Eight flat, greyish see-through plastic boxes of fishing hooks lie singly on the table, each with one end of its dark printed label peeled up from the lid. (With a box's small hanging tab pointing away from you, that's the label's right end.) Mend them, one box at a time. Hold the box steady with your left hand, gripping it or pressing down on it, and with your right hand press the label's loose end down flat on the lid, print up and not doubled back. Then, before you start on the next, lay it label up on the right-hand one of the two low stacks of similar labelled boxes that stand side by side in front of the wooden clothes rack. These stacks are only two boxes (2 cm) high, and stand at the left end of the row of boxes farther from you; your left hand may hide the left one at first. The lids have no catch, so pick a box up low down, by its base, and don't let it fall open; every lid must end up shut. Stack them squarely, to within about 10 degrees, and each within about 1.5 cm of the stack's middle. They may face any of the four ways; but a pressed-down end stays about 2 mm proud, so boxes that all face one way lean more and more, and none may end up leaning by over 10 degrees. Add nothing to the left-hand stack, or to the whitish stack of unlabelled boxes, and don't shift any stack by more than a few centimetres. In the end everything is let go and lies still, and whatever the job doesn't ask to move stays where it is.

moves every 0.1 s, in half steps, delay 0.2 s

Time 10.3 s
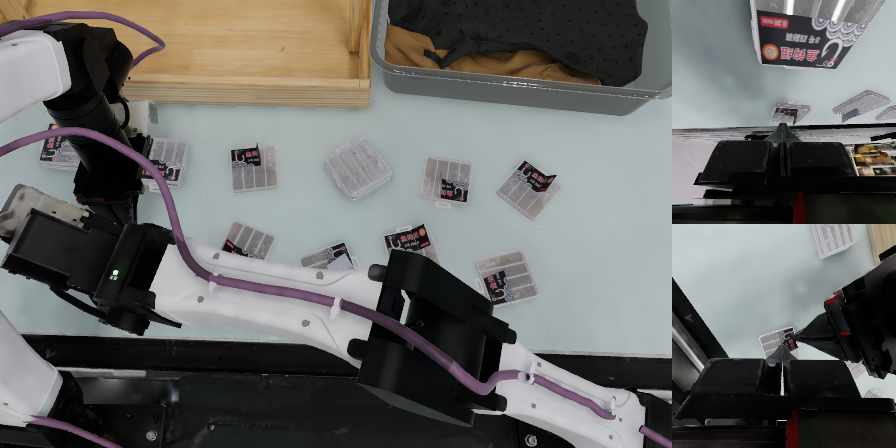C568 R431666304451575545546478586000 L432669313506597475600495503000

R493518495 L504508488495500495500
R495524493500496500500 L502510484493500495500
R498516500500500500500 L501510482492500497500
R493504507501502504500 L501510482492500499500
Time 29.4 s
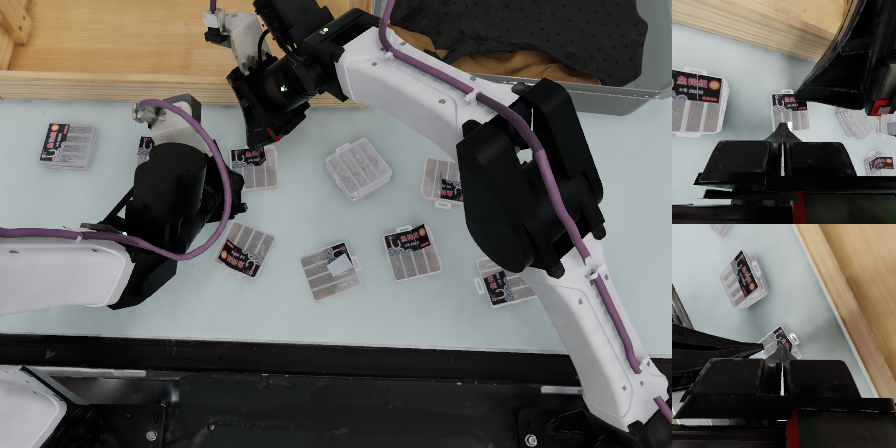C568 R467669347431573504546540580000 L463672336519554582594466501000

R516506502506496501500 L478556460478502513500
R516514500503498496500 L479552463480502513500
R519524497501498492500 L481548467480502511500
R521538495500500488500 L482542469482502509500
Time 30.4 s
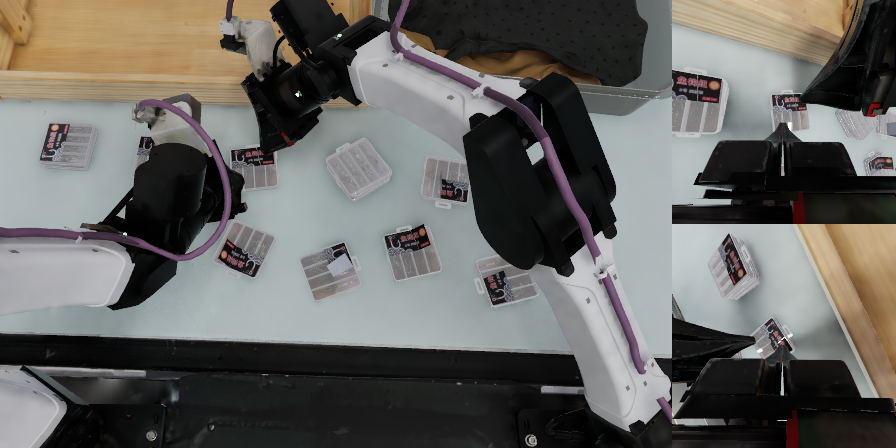C568 R470672347432573503545540580000 L463672336519554582594466501000

R543364511511496506500 L506456513492496513540
R557370513509498505500 L504488511477494531540
R561376511509496505500 L510508516469490544540
R564384508509496505500 L508524515464488551540
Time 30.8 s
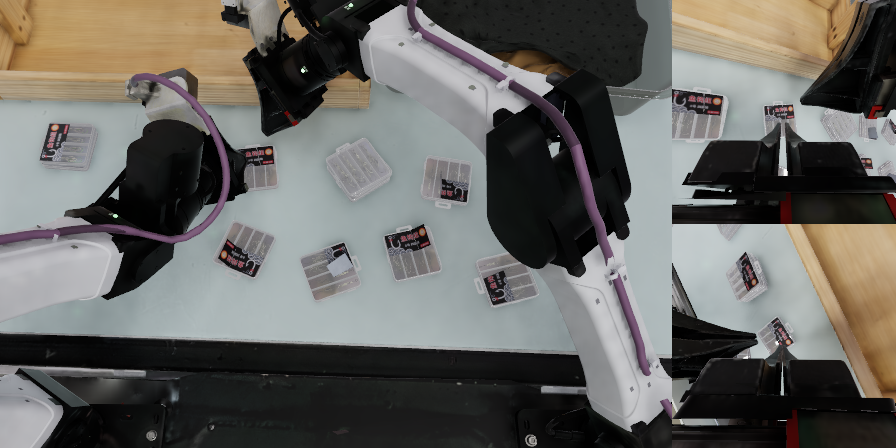C568 R474660350430572504545539580000 L466661340517553583594467501038

R566390506510494503500 L493548505461486557540
R566394504510494503500 L481558495461484557533
R568406506510492503500 L470568485469486544511
R570418506507492505500 L465574479479488529505
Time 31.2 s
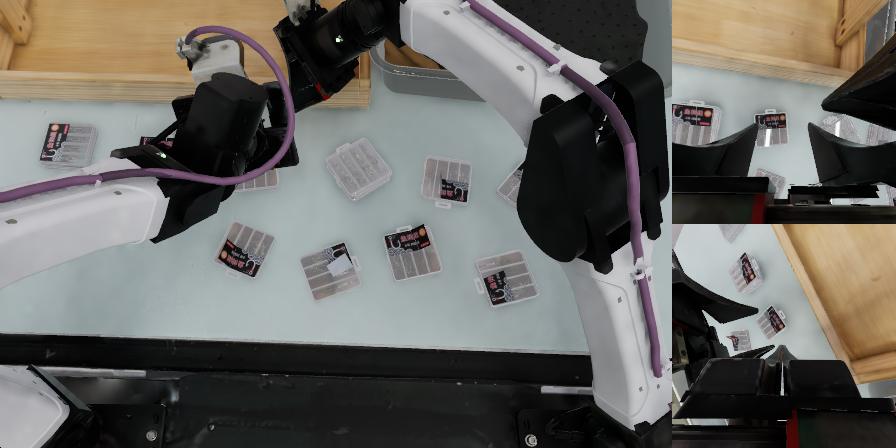C568 R483653353430572505546539580000 L471662345505563577599485507080

R548448501507492505500 L467562479487492518500
R525472496509494505500 L474546484492494511500
R504474488509492505500 L481530489495496507500
R494484483508494503500 L487520494497498506500
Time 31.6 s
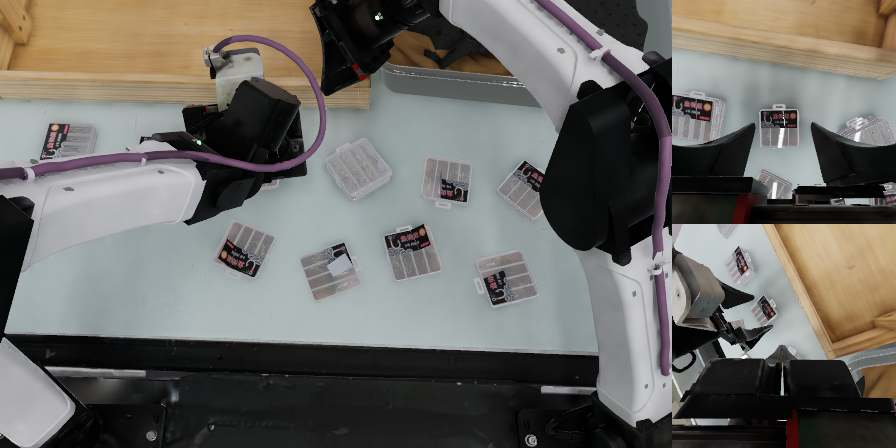C568 R494650357431572505546539580000 L469672343492570571599499512087

R491478491508494503500 L489518494
R491484491506496503500 L487518492495500505500
R491484491506496501500 L487520490495500505500
R491490491504496501500 L485520490495500505500
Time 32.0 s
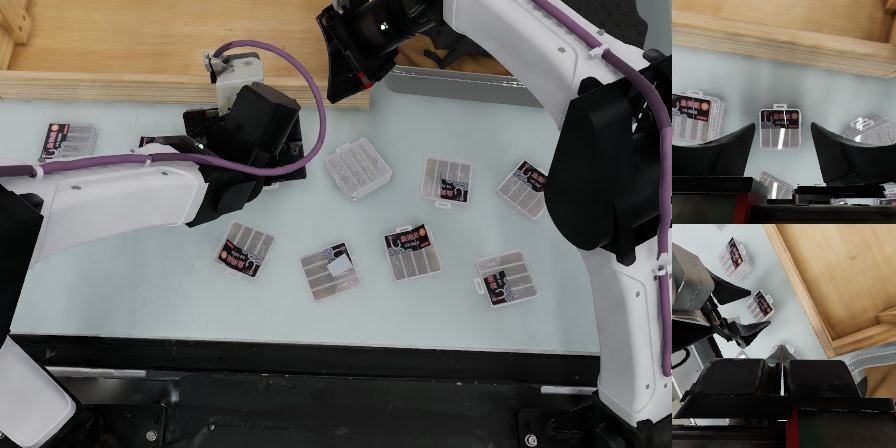C568 R494653356431572504546540579000 L469672344493570571599499512087

R491494491 L487520490493500505500
R493498491502496498500 L487518490493500505500
R493504491 L487518490493500505500
R494504489501496496500 L487518490493500505500
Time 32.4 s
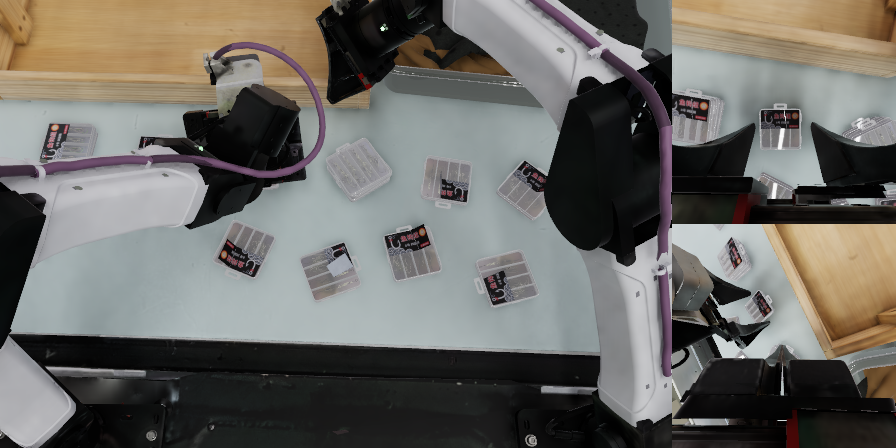C568 R494654356431572504546540580000 L469673344493570571599498512087

R494504489 L487518490493500505500
R496504489 L489516490493500505500
R495504491 L489514492495500503500
R497504491 L493508495
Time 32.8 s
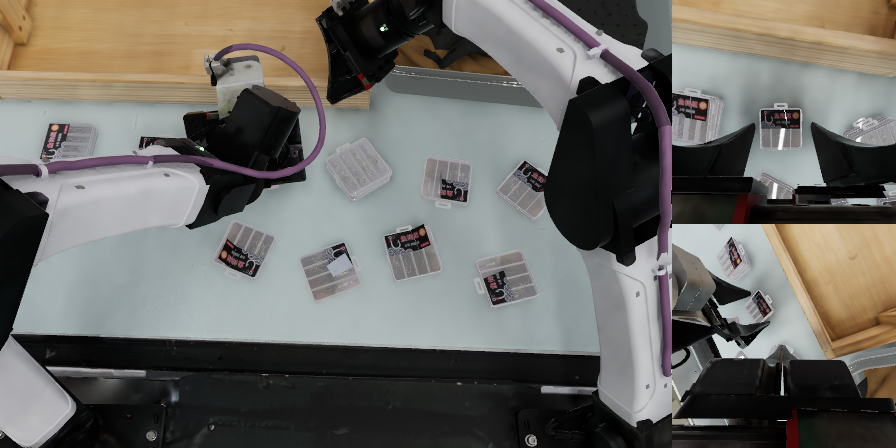C568 R494654356431572504546540580000 L468674343492571570599499512087

R497504491 L495506495
R497504491
R497502491
R501502494
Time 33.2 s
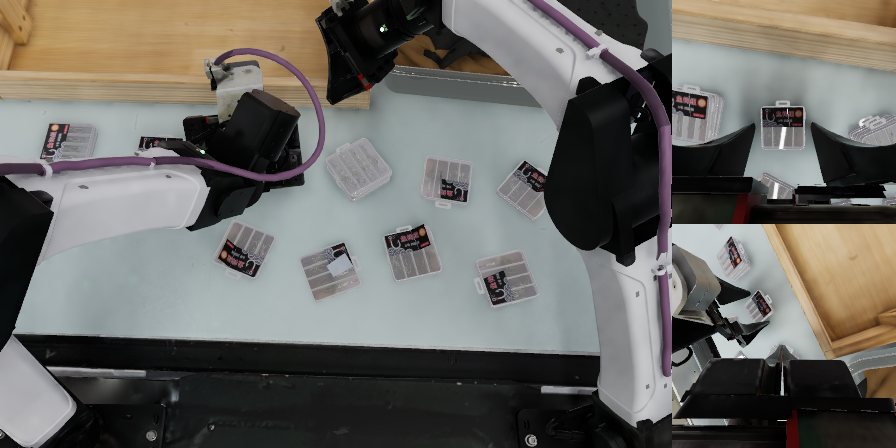C568 R494654355431572504545539580000 L468675342492571570599500512087

hold
hold
hold
hold
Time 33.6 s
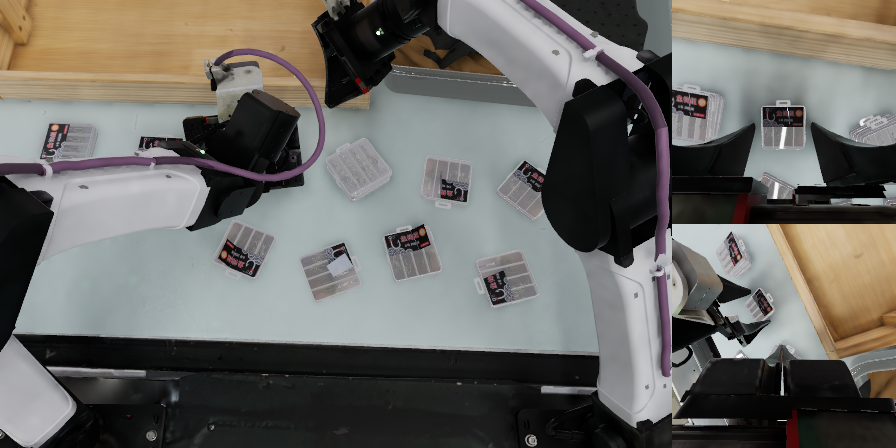C568 R494655355432573503545539580000 L468675342491571570599500512087

hold
L500496500500502500466
L502492500500502500466
L502488502500502500475
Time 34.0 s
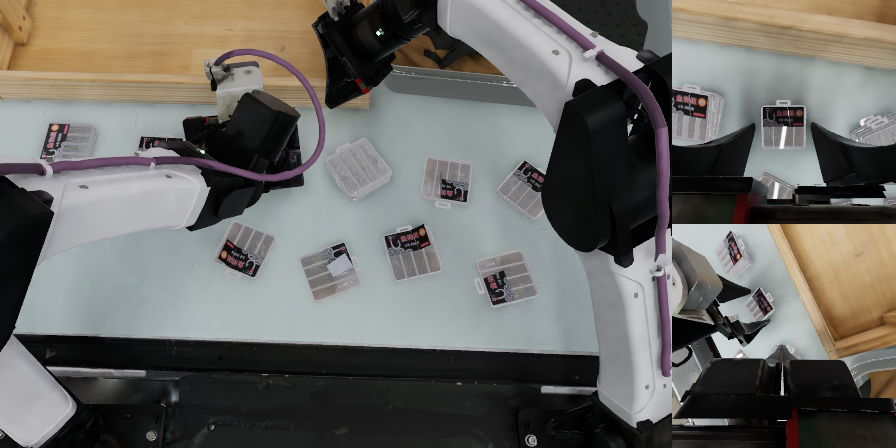C568 R494655354432573503545539580000 L468675342491571569599500512079

L502482502500502500488
L505452507502502498487
L509422509505502497487
L508408511507500495490
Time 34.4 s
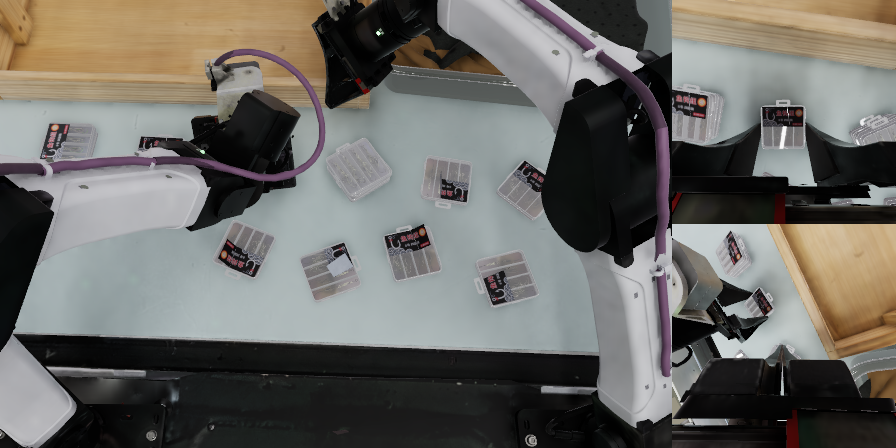C568 R494655354432573503545539580000 L468675342491572569599501512066

R502466474497488506500 L502388516509504491490
R504434448497474510500 L493378519512508490490
R505444424490460513500 L465398507507512493490
R503452411485450516500 L442422497503516496490
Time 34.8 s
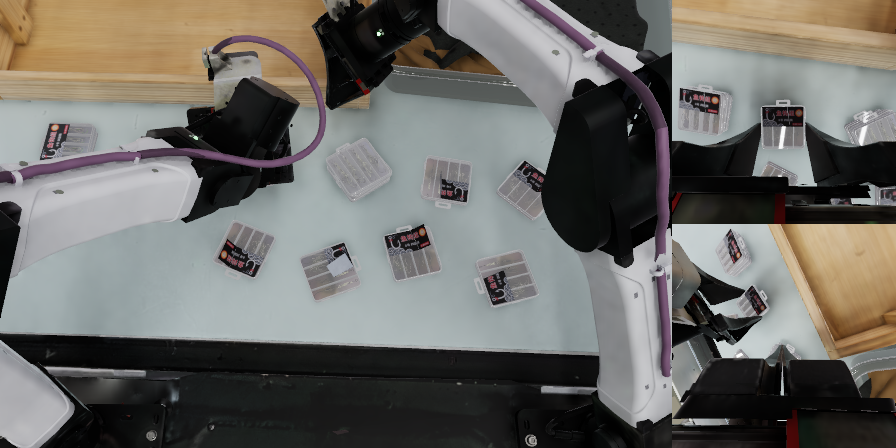C568 R494655353433574501544539581000 L467668341492573568599502510066

R504466406483446518500 L431436502505518495490
R505482400479444517500 L428450505507520495490
R507510398474450514500 L436460509509522495490
R506532396470454510500 L445460514511522494490
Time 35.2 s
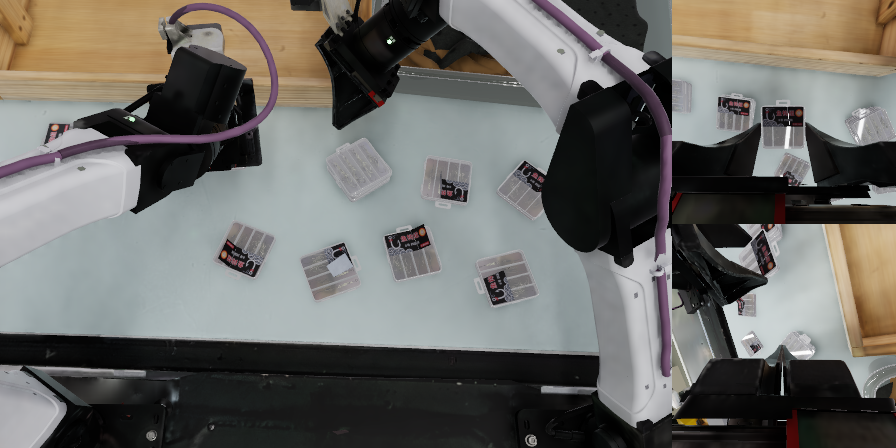C568 R496651343432571483526545585000 L458659342496573568600499506066

R504532408473464508500 L463460517513522492490
R497530437482476509500 L459464520515522492490
R491526468490486511500 L450468523517524492490
R490516488494494511500 L464468521517520492490
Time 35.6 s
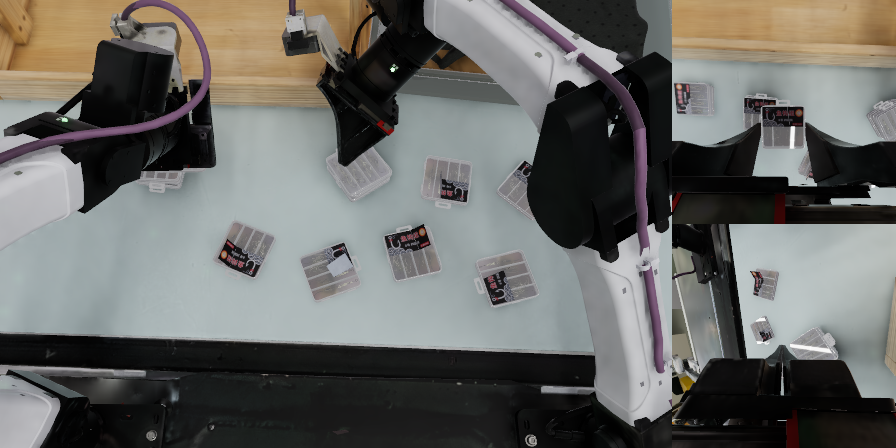C568 R498657330437567461506554584000 L445658341501575566600499500066

R489510494496496512500 L474482522515518494490
R489506494497498510500 L490492523515518494490
R489504492495498507500 L493500521515516494490
R491502493495500507500 L489504521513510496490
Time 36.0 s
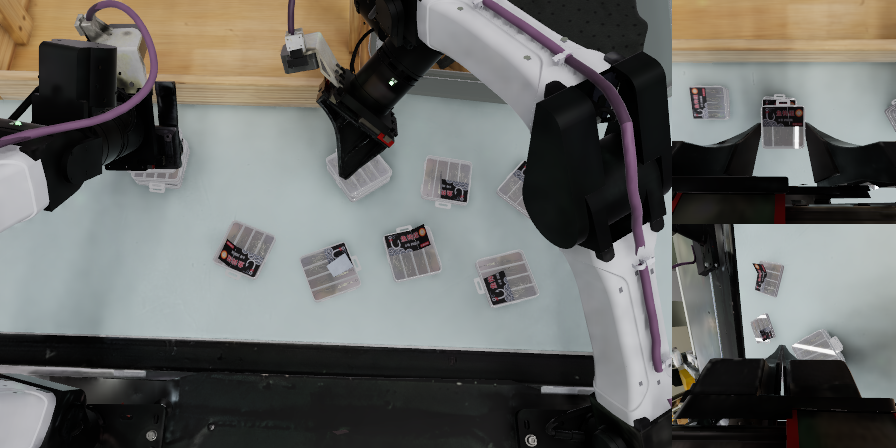C568 R498659330437566460503554584000 L438659341505576565600498495066

R493502493495500505500 L494506523513508496490
R497502495493502503500 L504504525513508496490
R499500496493502503500 L509502524513506496490
R500500498494502501500 L507500523513504496490
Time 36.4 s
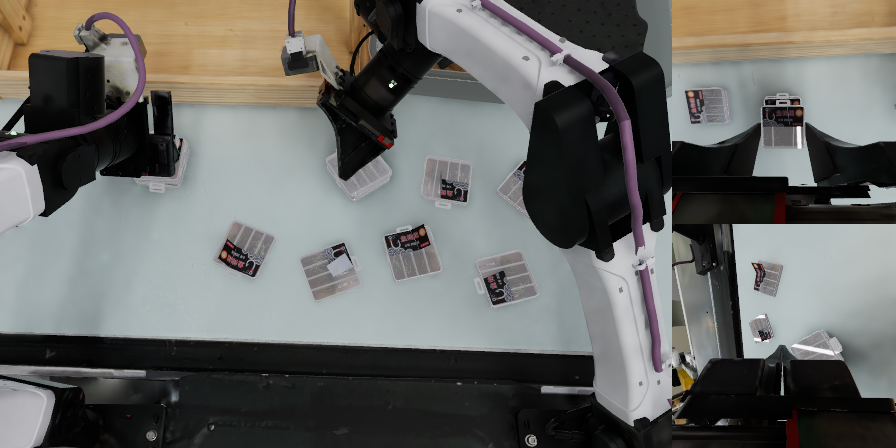C568 R498660330437566460503554584000 L436664341508576565600497491066

R500502498 L506498525515502494490
R501502496 L507498523515502494490
L503494523515500496490
L501492522512498498490
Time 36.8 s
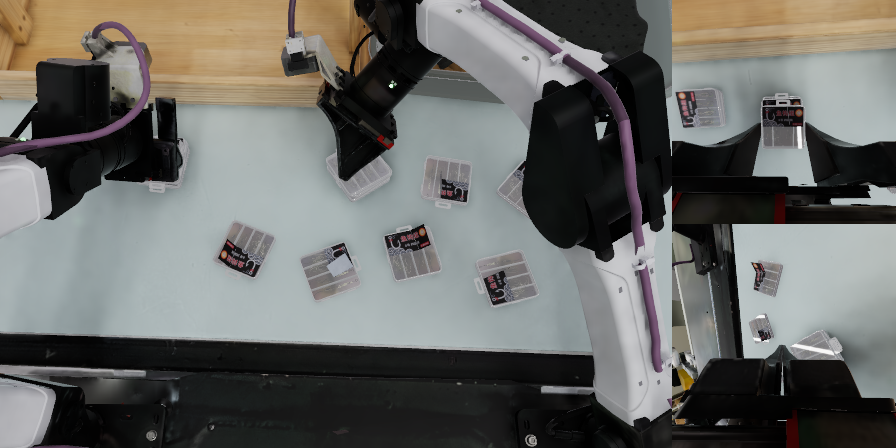C568 R498660330437566460503554584000 L436666341509576565599497490066

L501492520510498498490
L499490518510498498490
L500490514509498497490
R498498498 L500490514509498497490
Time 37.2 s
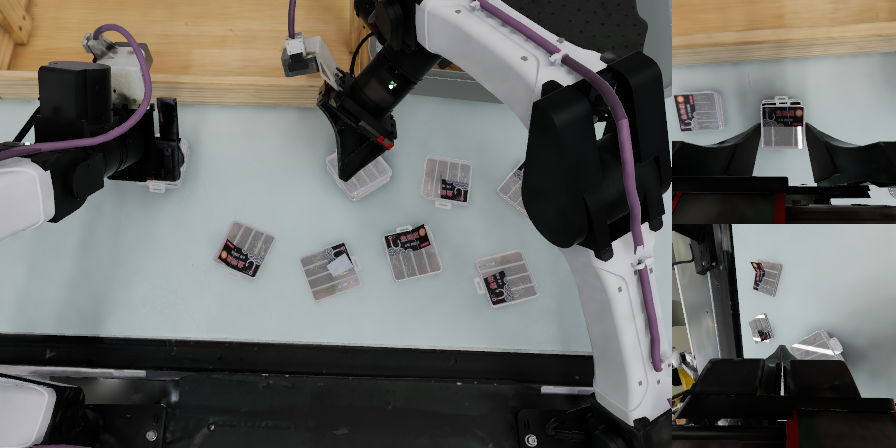C568 R498661330437566459503554584000 L436667342509574566599497490066

R498494498 L500490512509498497490
R498492500 L500490512509498497490
R498492502 L498490512506498499490
R497492504 L498490512506498499490
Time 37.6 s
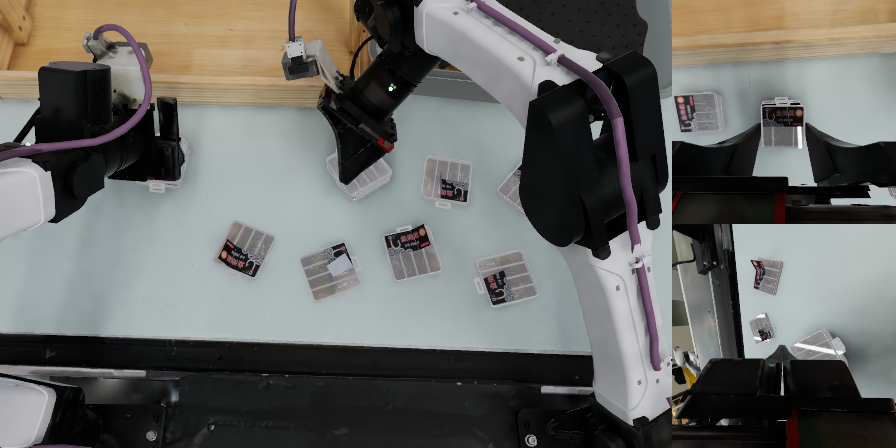C568 R498661329437565458503556582000 L436667343509574567599497490066

R499494504 L499490510
R499496504 L499492508
L499494506
L500496502
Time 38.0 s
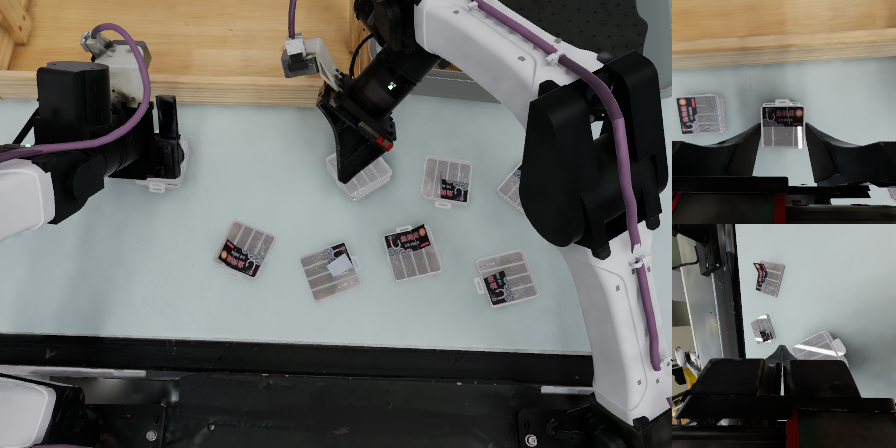C568 R497660329436565458503556582000 L436666343509572568599497490066

hold
hold
L502500500500500500504
L502504500
L502504500500500500514
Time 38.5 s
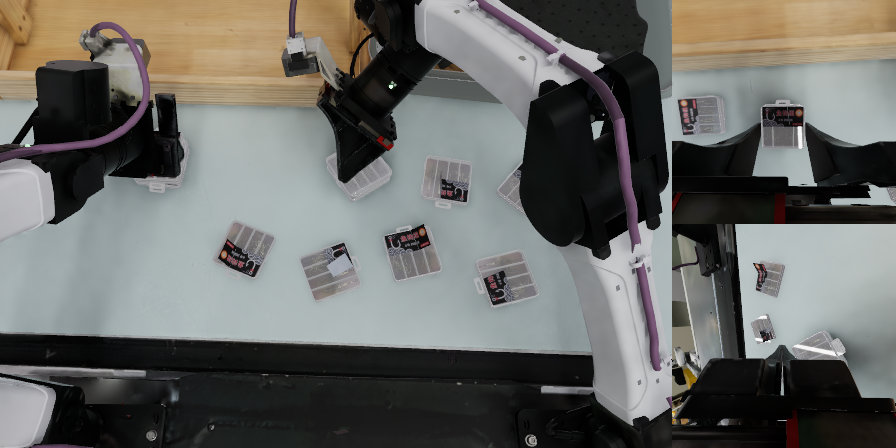C568 R498660329436565458503556582000 L436666344509572569599496491066

L502504500500500500505
L502506498
L501508496
L501506494496500499511
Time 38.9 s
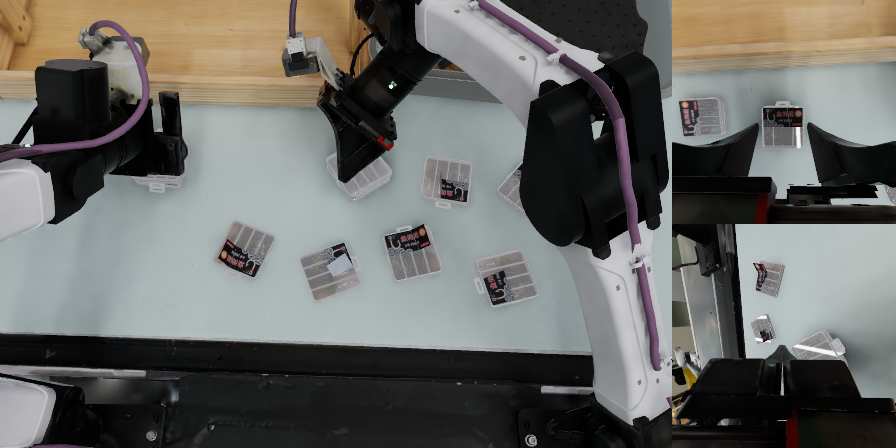C568 R498660329436565458503556582000 L436665345509571570600496491072

L501502494496500499511
L500472498498500500511
L502442502502500500500
L501418504
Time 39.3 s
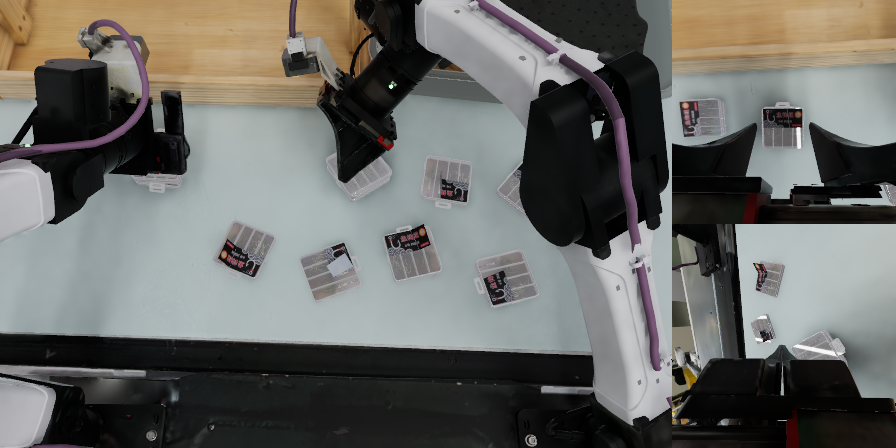C568 R498660329436565458503556582000 L436666345509571570600496491082

L513420482506500501460
L524444451504500503460
L521478440497500504460
L538494433502504502460
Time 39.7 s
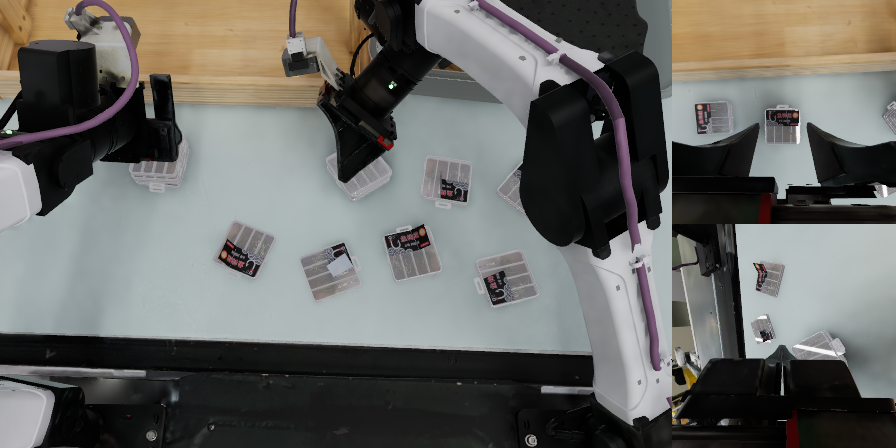C568 R498660329436565458503556582000 L436657345509568572600496492060

L544496438510504501460
R486474498506500501500 L548496436514504502475
R473446494512502504500 L546486448518504501500
R461422490515502506500 L538482461520500501500
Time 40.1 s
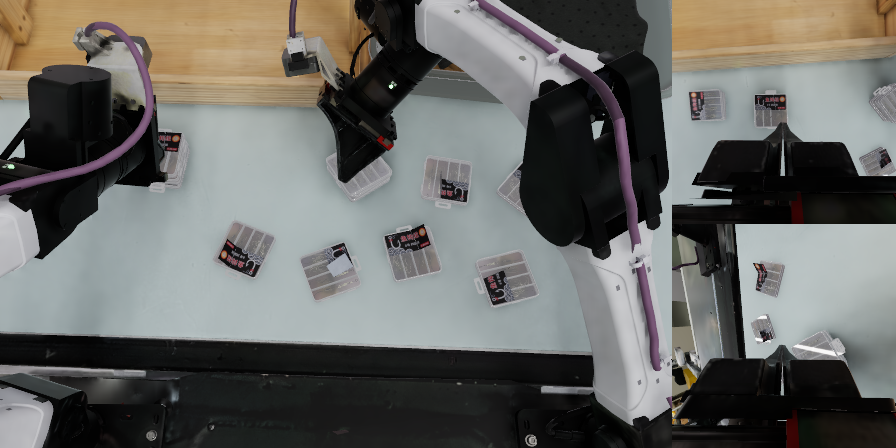C568 R498660329436565458503556583000 L443655336511567574599497488000

R465424491513502506500 L522488477514498500500
R450436472511500506500 L527492466516498500500
R439456459504500503500 L537494455518500501500
R429474447 L552498439522502501500
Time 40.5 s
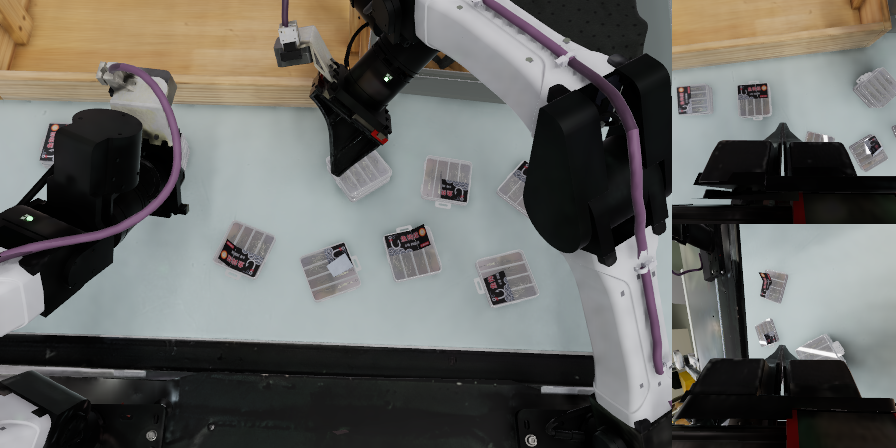C568 R494653329434565462503553585000 L449654329513561578599498485000

R422482442 L554498435524502502500
R420486443 L547500440526498500500
R420482452 L543506444526494500500
R424500456502504498500 L538514447524492502500
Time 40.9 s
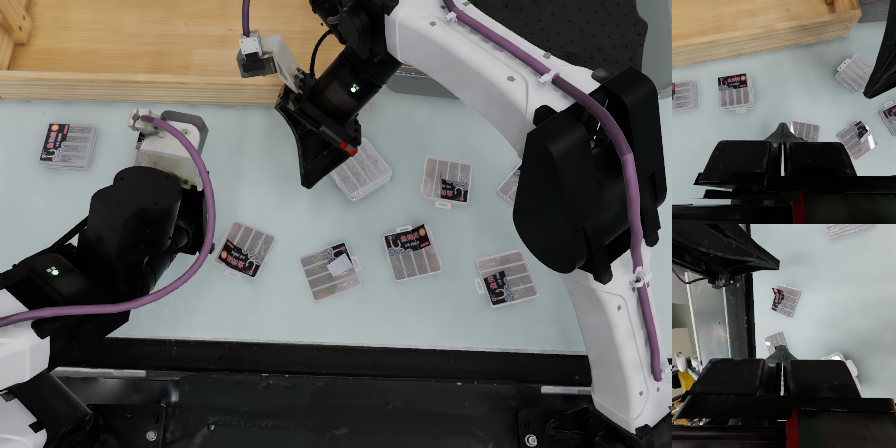C568 R485652322436565459502554584000 L459655319518555582598501478000

R427518459501504494500 L533520452524492502500
R446522470501504492500 L519518470520490503500
R446534472501506492500 L509528479518488503500
R447544476501506492500 L506528489516488498500
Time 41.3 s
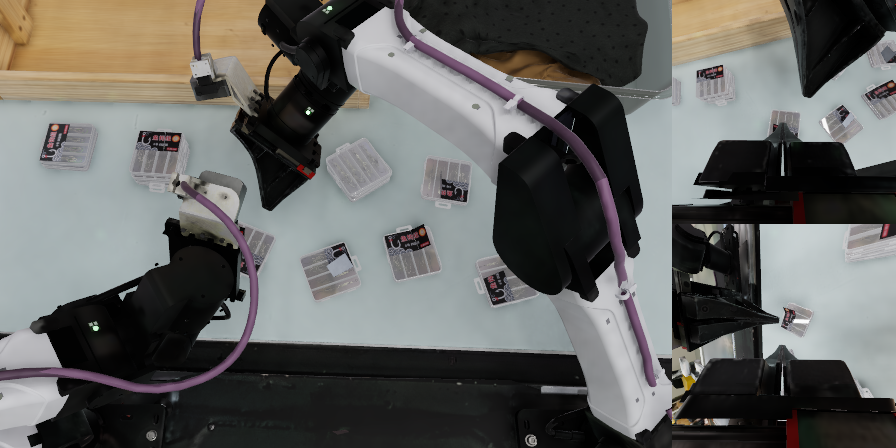C568 R473652314436564458501555583000 L468660308522546586596506473000

R449548478501506492500 L508526489514492498500
R457558477500504490500 L501520494510492498500
R465560479500504490500 L500506502509492495500
R472556482499504492500 L499502504509494495500
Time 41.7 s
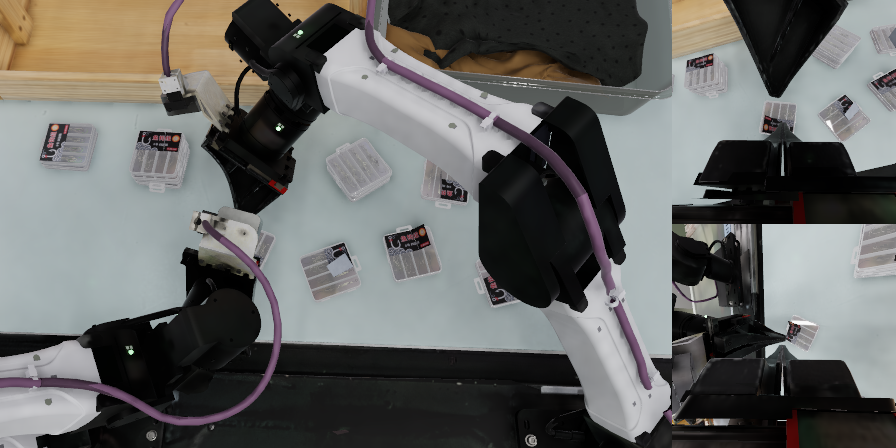C568 R466655311436565459502555583000 L469666305519543588597508475000

R478550487501504494500 L496506501506496499500
R482546487501504494500 L494508499
R487548490501502494500 L494506499
R491550491501502492500 L494506497
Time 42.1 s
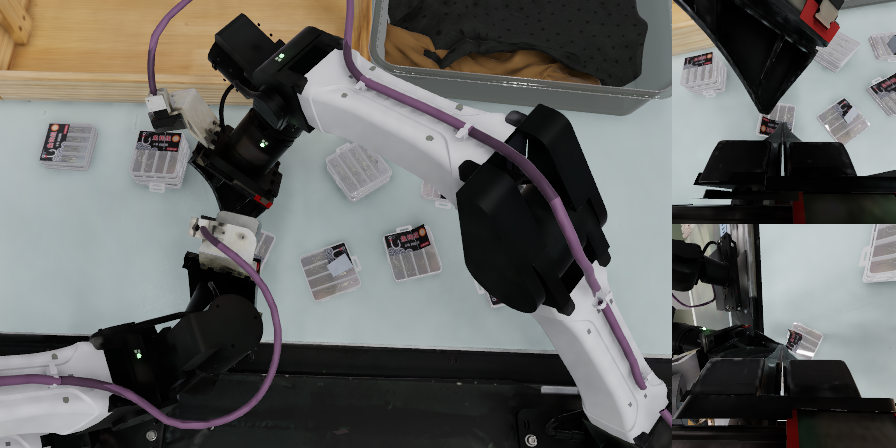C568 R463658310436565459503556583000 L470666306519540590597505477000

R495552491501502492500 L492508497
R495548491501502492500 L490508497501498506500
R495542491501500494500 L495508495499500506500
R495536493500498498500 L497510493499504508500
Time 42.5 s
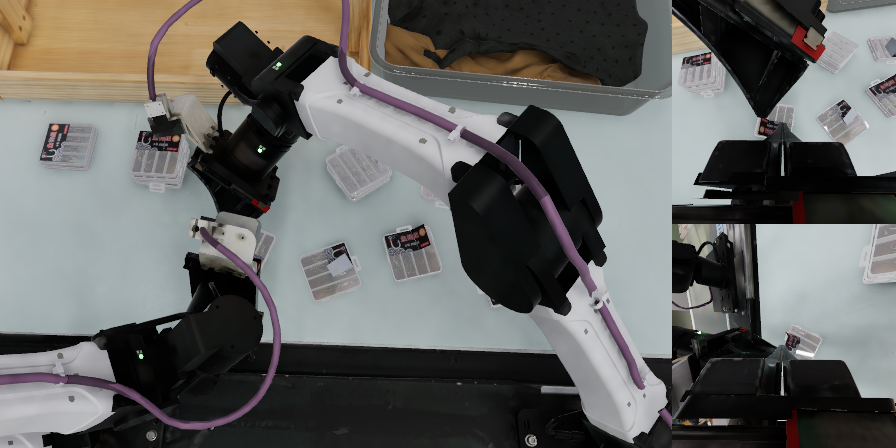C568 R462661310436565459503556583000 L470667306519539590597505477000

R495532491 L495510493499502508500
R497530491 L497510493499502508500
R496528489 L495510493499502508500
R498528490 L495508493499502508500
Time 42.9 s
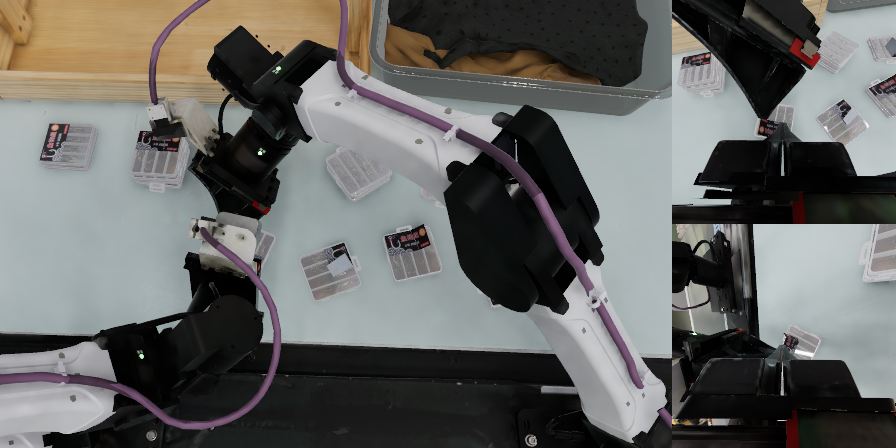C568 R462662310436565459504556583000 L470667306519539590597505477000

R496528489 L497508493499502506500
R498524490 L497508493499502506500
R497516491 L495508493499502506500
R497508493 L495506495499502506500
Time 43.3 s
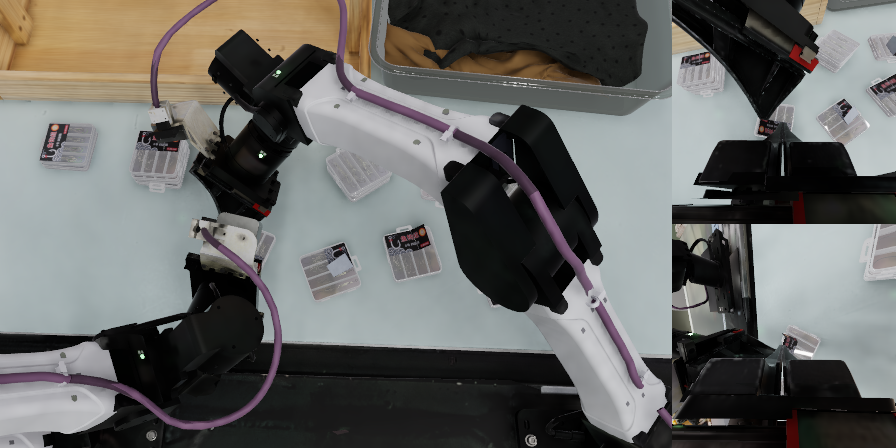C568 R462664309436565459504556583000 L470667306519539590597505477000

L492506497
L494504499
R501498504 L494504499
R503498505 L496502499
